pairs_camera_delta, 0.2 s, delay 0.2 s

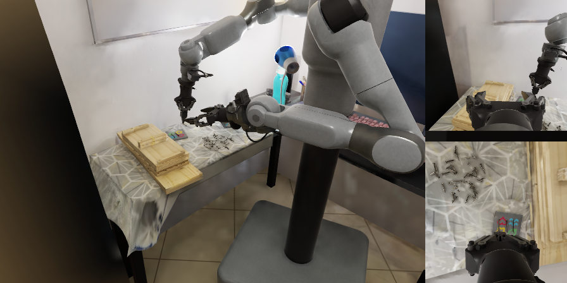R -131 -87 1368, -13 88 46, -85 13 -50, 1. L -65 -92 1081, -76 -5 65, 60 -43 67, 89. Camera 682, 0 -86 -51

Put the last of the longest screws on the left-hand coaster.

R: position x=-17 y=+34 z=+18 rotation rx=-1.7 ry=+6.2 rz=+3.9 grip=-1
